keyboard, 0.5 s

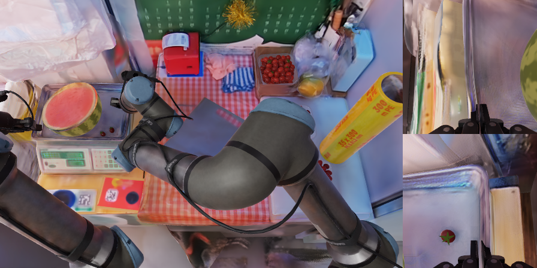R -267 961 562, -32 88 35, 94 33 1, 7. L -577 959 478, 40 86 31, 90 -42 2, 5. Camera 955, 0 90 43, 100 0 0

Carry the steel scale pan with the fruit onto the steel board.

R> d35 r52 s16 x7 L> d35 r51 s15 x5
